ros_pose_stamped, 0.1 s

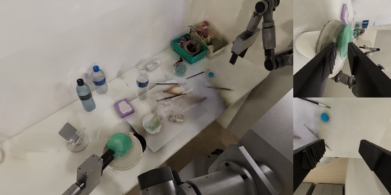R 345 -440 144, -1 2 -100, 3 -100 -2, 72. L 332 390 109, 31 -86 -40, 14 -38 92, 23. Camera -4 467 952, 45 -36 -81, -63 -78 0
right_pose: {position: {x: 0.3447, y: -0.4398, z: 0.1444}, orientation: {x: -1.000, y: -0.013, z: 0.003, w: 0.010}}
right_gripper: {position: 0.0720}
left_pose: {position: {x: 0.3324, y: 0.3900, z: 0.1086}, orientation: {x: 0.824, y: 0.146, z: 0.090, w: 0.539}}
left_gripper: {position: 0.0233}

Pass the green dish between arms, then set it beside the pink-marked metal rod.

right_pose: {position: {x: 0.3446, y: -0.4398, z: 0.1443}, orientation: {x: -1.000, y: -0.013, z: 0.003, w: 0.010}}
right_gripper: {position: 0.0710}
left_pose: {position: {x: 0.3369, y: 0.3740, z: 0.1065}, orientation: {x: 0.825, y: 0.146, z: 0.089, w: 0.538}}
left_gripper: {position: 0.0166}
